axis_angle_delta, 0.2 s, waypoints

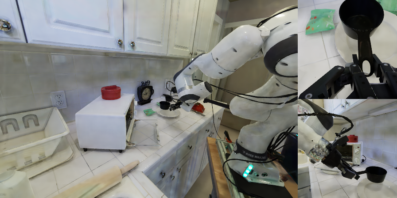R 419 -224 95, 55 -50 -66, -68 -73 -2, 27. Camera 333 632 447, 29 -90 -32, -94 -32 5

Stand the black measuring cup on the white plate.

position: -0.8 -1.8 -0.4; rotation: -0.09 0.14 -0.99 6.0; gripper: 0.0
